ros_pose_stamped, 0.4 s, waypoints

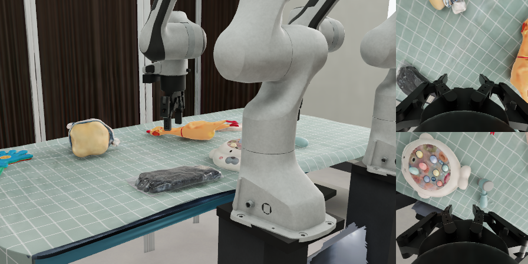R 263 -148 119, 1 0 -100, 53 -85 0, 55. L 460 177 101, 0 0 -100, 57 -82 0, 85. Camera -596 895 401, 77 -59 -24, -61 -79 1
right_pose: {position: {x: 0.2629, y: -0.1482, z: 0.1186}, orientation: {x: -0.961, y: -0.276, z: -0.004, w: 0.001}}
right_gripper: {position: 0.0550}
left_pose: {position: {x: 0.4597, y: 0.1770, z: 0.1009}, orientation: {x: 0.954, y: 0.299, z: -0.002, w: 0.002}}
left_gripper: {position: 0.0850}

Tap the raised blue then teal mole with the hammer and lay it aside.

right_pose: {position: {x: 0.2867, y: -0.2002, z: 0.1157}, orientation: {x: -0.948, y: -0.319, z: 0.001, w: 0.001}}
right_gripper: {position: 0.0554}
left_pose: {position: {x: 0.4827, y: 0.2079, z: 0.1184}, orientation: {x: 0.949, y: 0.316, z: -0.001, w: 0.002}}
left_gripper: {position: 0.0847}
